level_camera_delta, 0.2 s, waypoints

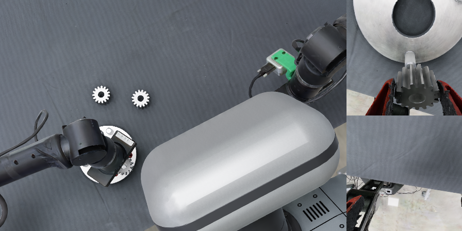R 253 881 167, 2 99 -16, 82 7 57, 92. L -111 957 37, 17 98 -11, 56 0 83, 42. Camera 1029, 0 99 15, 100 0 0

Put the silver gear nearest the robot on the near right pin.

L498503499500500500481
